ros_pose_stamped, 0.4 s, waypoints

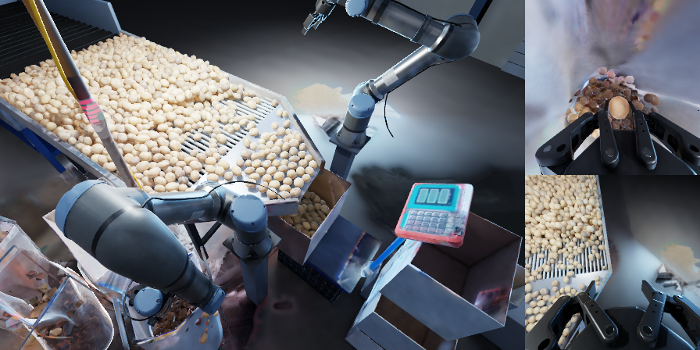R 376 -447 638, 50 1 -87, 1 -100 -1, 87. L 132 747 32, 24 -3 -97, 28 -96 9, 39. Camera -318 678 1110, 43 -48 -76, -75 -66 -1
right_pose: {position: {x: 0.3758, y: -0.4466, z: 0.6381}, orientation: {x: -0.966, y: -0.001, z: -0.257, w: 0.006}}
right_gripper: {position: 0.0874}
left_pose: {position: {x: 0.1322, y: 0.7469, z: 0.0324}, orientation: {x: 0.982, y: 0.144, z: 0.119, w: 0.030}}
left_gripper: {position: 0.0387}

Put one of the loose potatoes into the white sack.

left_pose: {position: {x: 0.1322, y: 0.7469, z: 0.0364}, orientation: {x: 0.982, y: 0.146, z: 0.118, w: 0.030}}
left_gripper: {position: 0.0492}
